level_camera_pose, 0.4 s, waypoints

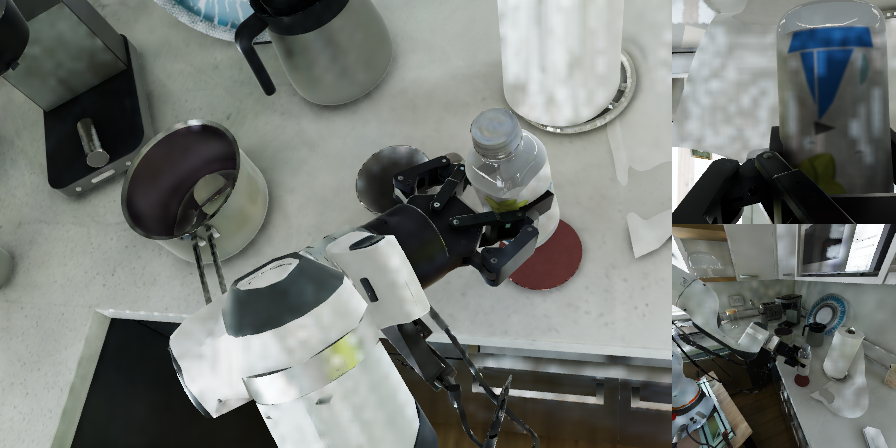R -29 560 316, 74 37 56, -62 3 79, 62. Camera 701, -32 83 45, 94 35 0
R493640329574537556438503579062

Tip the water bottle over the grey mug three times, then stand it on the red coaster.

R495653327571538559436500577021
